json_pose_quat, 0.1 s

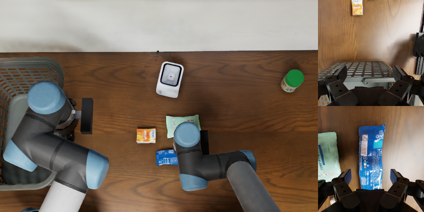R 321 -77 72, 0 -1 -100, -100 -1 0, 74. L 331 256 357, 0 0 -100, -100 -1 0, 85. Camera 44 9 1412, 32 0 -95, -1 -100 0
{"right": {"position": [0.321, -0.077, 0.072], "rotation": [0.002, 0.711, -0.703, 0.004], "gripper": 0.074}, "left": {"position": [0.331, 0.256, 0.357], "rotation": [0.001, 0.711, -0.703, -0.001], "gripper": 0.085}}

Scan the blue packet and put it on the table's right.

{"right": {"position": [0.321, -0.071, 0.041], "rotation": [0.003, 0.711, -0.703, 0.002]}}
